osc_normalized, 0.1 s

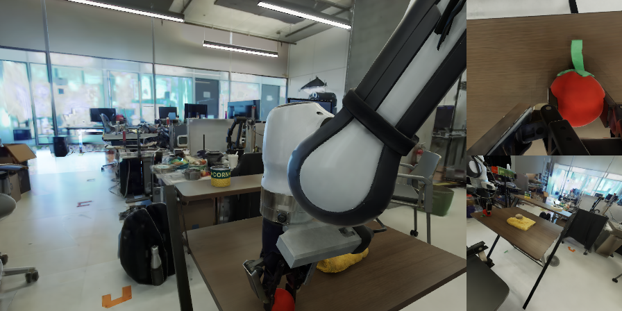R 563 286 26, 0 1 -100, 0 100 1, 41. Camera 262 514 355, 90 -40 -17, -40 -92 2

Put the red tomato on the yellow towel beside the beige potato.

[0.010, -0.006, 0.106, 0.001, -0.003, -0.020, 0.99]
